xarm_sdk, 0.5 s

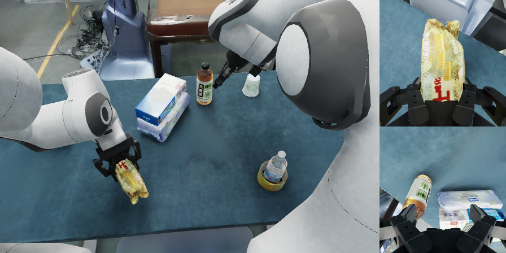R 589 -183 219, 22 36 -91, -84 54 0, 85. L 303 143 120, -29 -16 -94, -49 87 0, 51. Camera -77 -28 799, 62 -4 -78, -8 -100 -1
right.set_servo_cartesian([589.1, -183.0, 218.5, 179.8, 24.9, -122.9])
right.set_gripper_position(850)
left.set_servo_cartesian([302.8, 142.6, 119.8, 179.9, -19.5, -150.7])
left.set_gripper_position(510)

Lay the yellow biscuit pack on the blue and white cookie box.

right.set_servo_cartesian([589.1, -183.2, 218.5, 179.8, 24.9, -123.0])
right.set_gripper_position(848)
left.set_servo_cartesian([385.3, 111.1, 189.4, 179.8, -20.0, -170.5])
